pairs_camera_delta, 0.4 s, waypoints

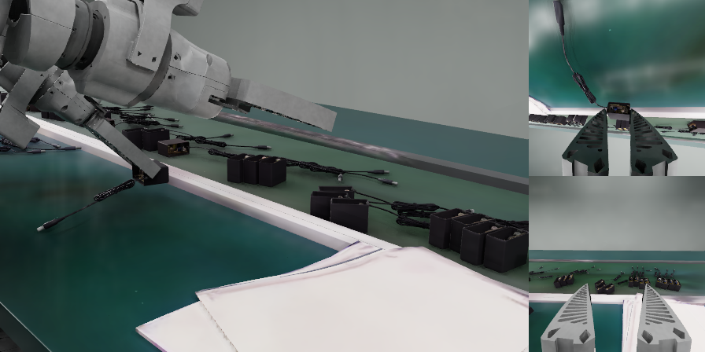R 20 -70 709, 70 19 69, 66 20 -73, 119. L -181 -17 990, 68 62 39, -41 -12 90, 51. Camera 303, 0 -96 -26

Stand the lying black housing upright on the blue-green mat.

L: position x=+1 y=-1 z=+0 rotation rx=+0.1 ry=+0.2 rz=-0.4 grip=-15
